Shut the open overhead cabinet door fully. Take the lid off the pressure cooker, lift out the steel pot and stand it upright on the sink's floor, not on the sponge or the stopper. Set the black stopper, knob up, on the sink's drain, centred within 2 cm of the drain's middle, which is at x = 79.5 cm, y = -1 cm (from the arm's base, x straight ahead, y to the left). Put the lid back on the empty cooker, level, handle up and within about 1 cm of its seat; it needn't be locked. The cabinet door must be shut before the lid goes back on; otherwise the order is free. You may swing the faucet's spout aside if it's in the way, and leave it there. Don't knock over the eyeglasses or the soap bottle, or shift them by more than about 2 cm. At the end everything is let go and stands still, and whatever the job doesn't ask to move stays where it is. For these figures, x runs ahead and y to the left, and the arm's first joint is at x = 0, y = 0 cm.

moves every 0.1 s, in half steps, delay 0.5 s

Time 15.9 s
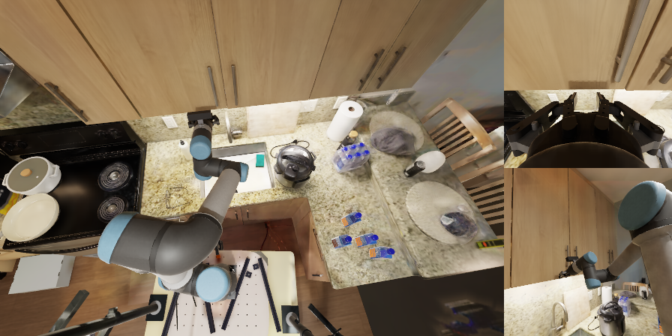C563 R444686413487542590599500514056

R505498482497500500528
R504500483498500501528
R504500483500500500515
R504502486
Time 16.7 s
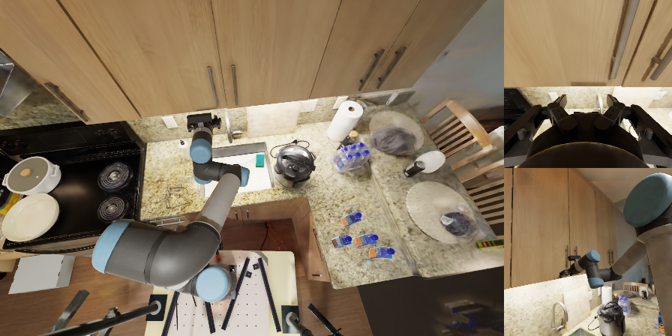C563 R445684409487542590599500514085

R502500487
R504502489
R504502489
R504502489
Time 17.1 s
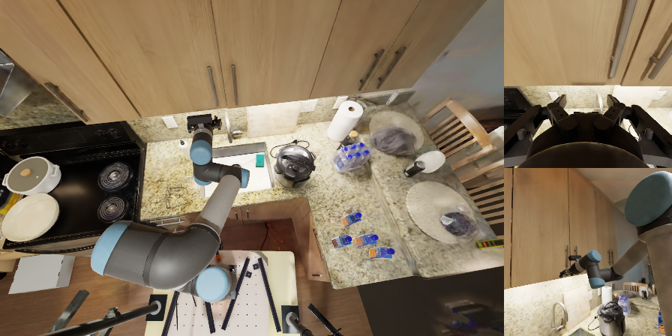C563 R445684408487542590599500514085

R504502489
R502502487
R502502490
R502504490
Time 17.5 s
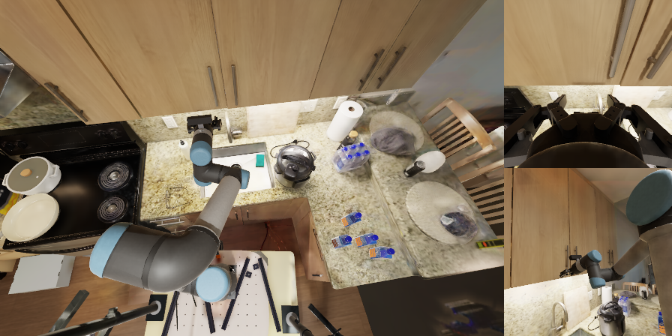C563 R446684407487542590599500514085

R502504493
R500504494
R500504494
R500504494
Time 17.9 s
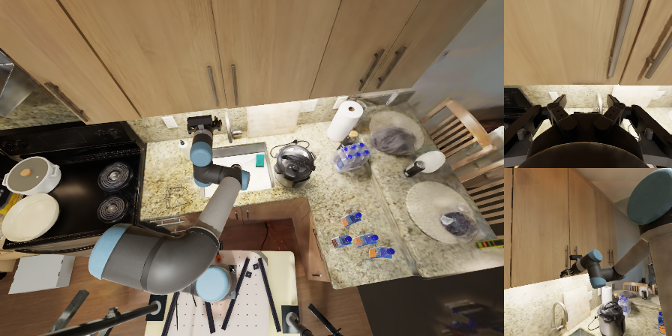C563 R446683406487541590599500514085

R502504496
R500504497
hold
hold
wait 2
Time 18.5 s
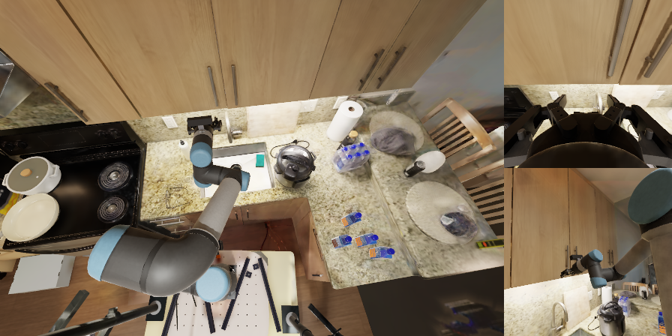C563 R446684405487542590599500514085

hold
R504514507497500500500
R513554524487502501500
R527618546475504498500
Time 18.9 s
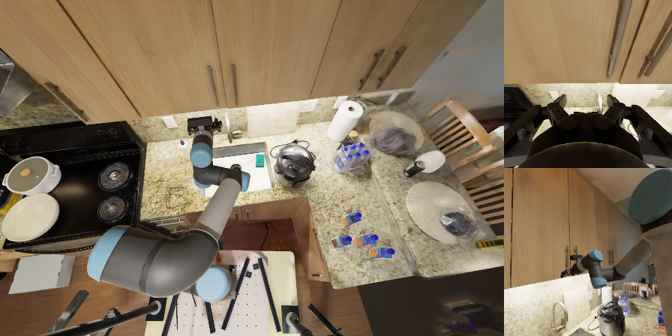C563 R446684405487542590599500514085

R541698568458506497500
R554780580441508493500
R544740565449506494500
R547796557438506493500
R533724538454504496500
R538788525441504493500
R526724514455502494500
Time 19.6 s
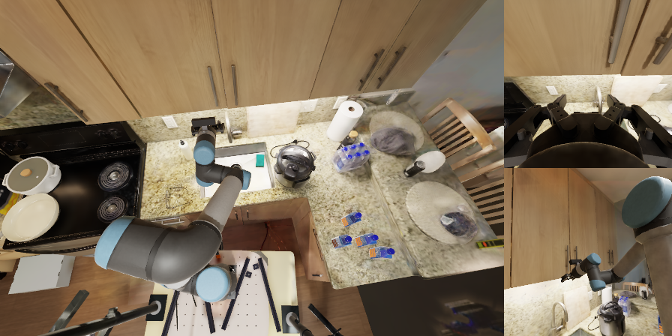C563 R450700410489553584599501512085

R530796498440500492500
R520730493452500494500
R523798469440498492500
R516730470454498496500
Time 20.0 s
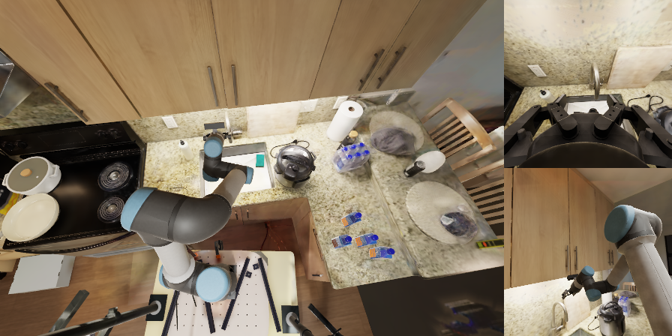C563 R455732417493571570600501509085

R517788443441496493500
R510722451455496494500
R509766423444494493500
R506702437458494494500
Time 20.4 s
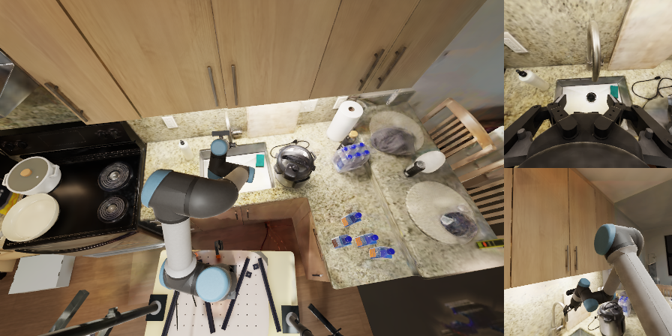C563 R459763417495585553600500509085

R506734413449494494500
R504738395448492495500
R501692414459494496500
R500676412462494496500
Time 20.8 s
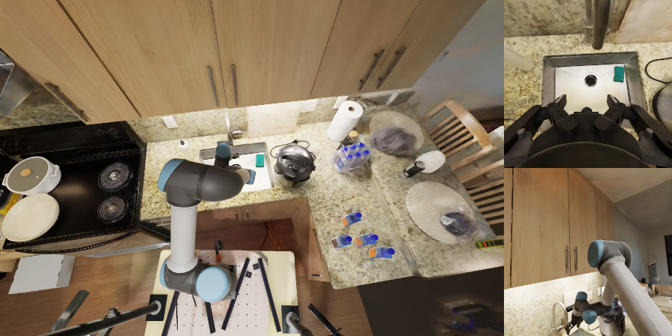C563 R461793411497594533600500510085

R499634429470494497500
R498594449479496497500
R496560469486496499500
R495536483492498499500
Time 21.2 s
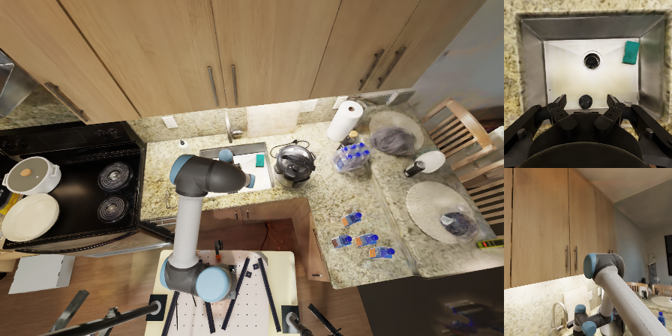C563 R462820400499599513599500512085

R496520493
R496512495
R496508498
R496506498
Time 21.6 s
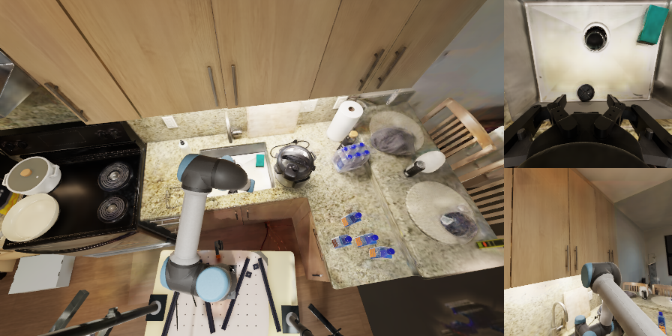C563 R463834392500600502599500514085

R497504500
hold
hold
hold
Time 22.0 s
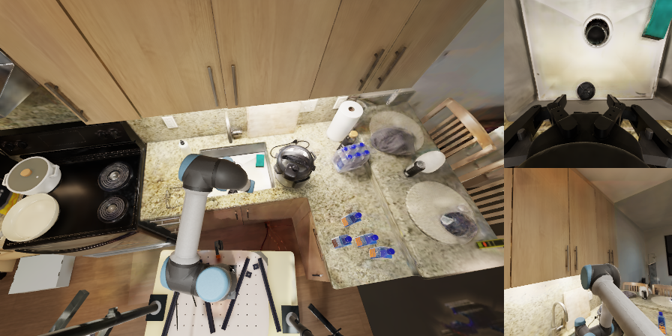C563 R462836391500600500599500514085

hold
R502510496500500500485
R502522493500500500485
R501532489500500500485
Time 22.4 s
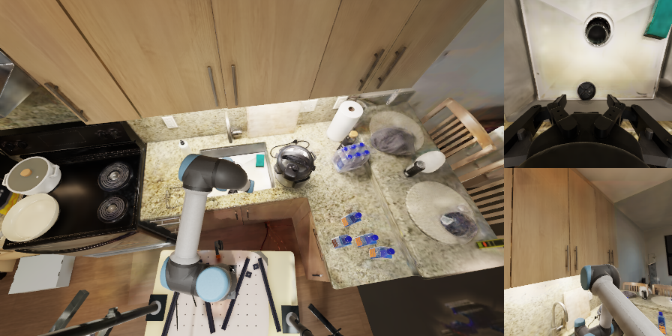C563 R462837391500600500599500515085

R501540486
R502536487
R502536487502500499474
R505538488502500499474
R504540486502500499474
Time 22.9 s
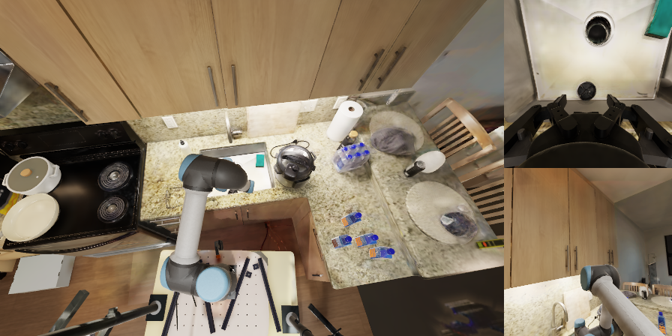C563 R462839391500600499599500515072

R505544485
R505546485500500500487
R505546485
R505546485
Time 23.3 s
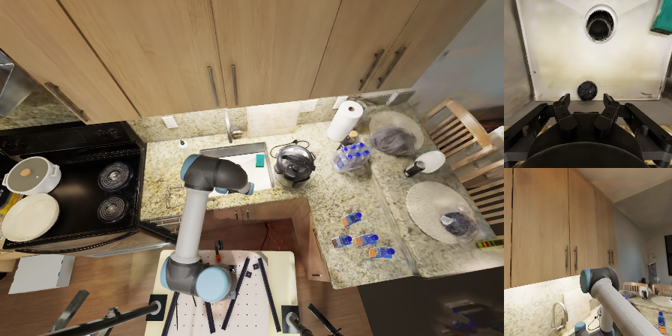C563 R462843389500600499599500515070

R505538488
R504538489501500502483
R505536490501500502483
R505536490501500502483
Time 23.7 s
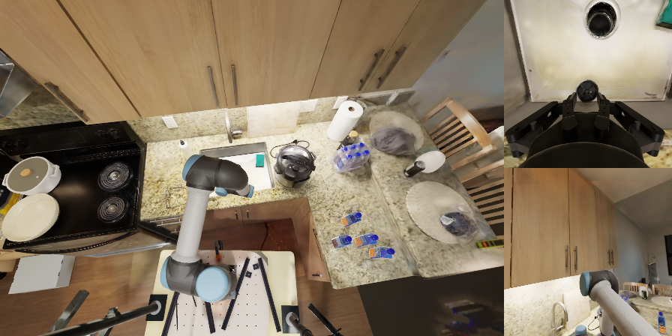C563 R462849387500600499599500515044

R505534493
R505532493
R505530493
R503528495
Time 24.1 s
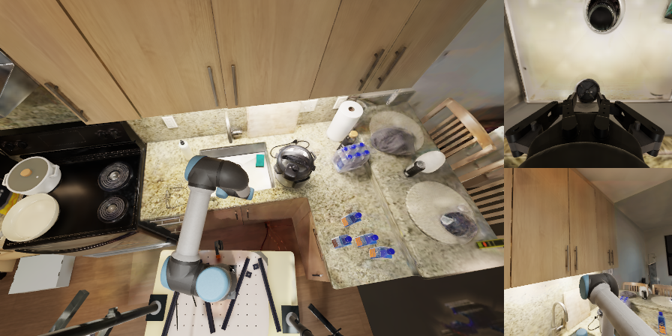C563 R462853385500600499599500515044

R505526496
R505522496
R505520496
R505518496
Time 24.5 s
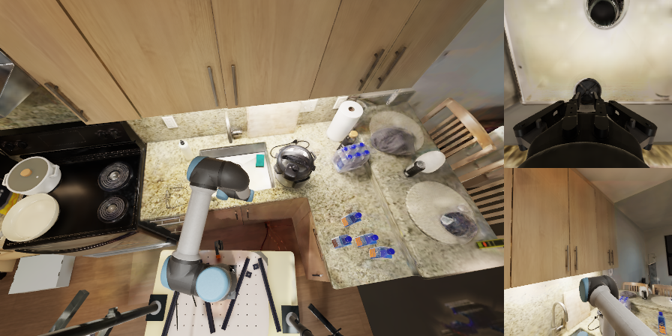C563 R462858384500600500599501515027

R505516496
R504512499
R504510499
R504510502
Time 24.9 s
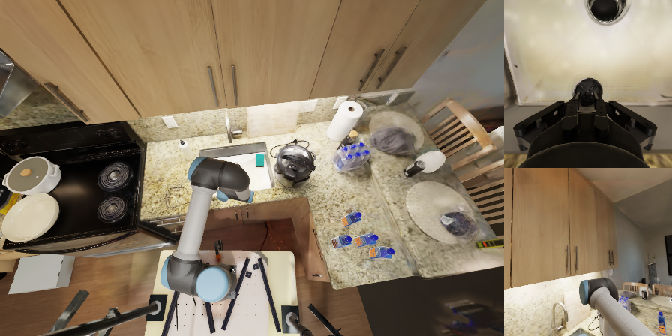C563 R462861384500600500599501515027

R504510502
R504510502
R504508502
R504508502
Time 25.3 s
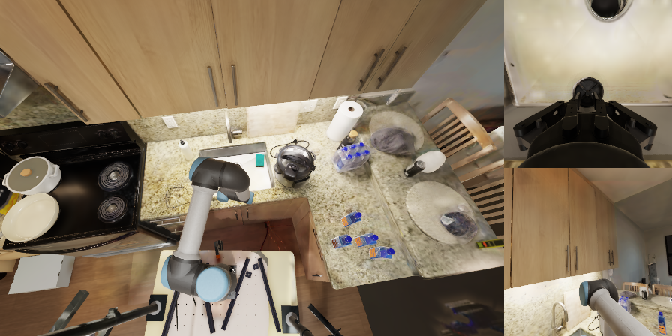C563 R462862383500600500599501515027

R504508502
R504508502
R504508502
R504508502
